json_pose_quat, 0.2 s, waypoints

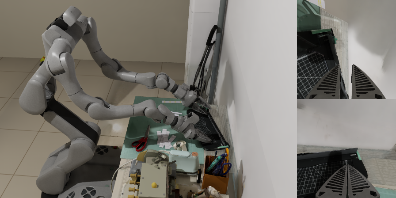R 760 -130 31, 81 10 -58, 13 -99 0, 0. L 756 85 85, 83 -1 -56, 56 -1 83, 34. Camera 571 -1553 1266, -9 82 -56, 99 10 0
{"right": {"position": [0.760, -0.130, 0.031], "rotation": [0.029, -0.887, -0.058, -0.457], "gripper": 0.000}, "left": {"position": [0.756, 0.085, 0.085], "rotation": [0.331, 0.631, 0.620, 0.330], "gripper": 0.034}}

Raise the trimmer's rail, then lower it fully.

{"right": {"position": [0.760, -0.131, 0.029], "rotation": [0.030, -0.889, -0.057, -0.453]}, "left": {"position": [0.764, 0.109, 0.088], "rotation": [0.333, 0.629, 0.620, 0.329]}}
